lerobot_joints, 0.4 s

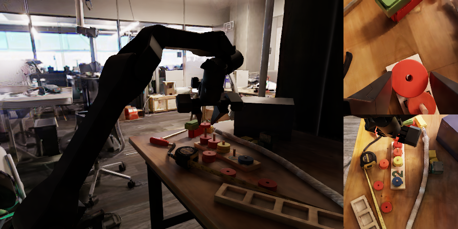R joints 12 128 127 -72 -21 -47, 472 165 83, 20 41 -89, 89 -46 -1, 33. Camera 26 -325 249, 54 82 -21, 83 -55 -2
{"j1.pos": 12.0, "j2.pos": 128.2, "j3.pos": 127.3, "j4.pos": -71.8, "j5.pos": -21.4, "j6.pos": -47.3, "grip.pos": 39}

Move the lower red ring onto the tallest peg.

{"j1.pos": 11.9, "j2.pos": 127.4, "j3.pos": 124.8, "j4.pos": -70.0, "j5.pos": -21.4, "j6.pos": -47.4, "grip.pos": 35}
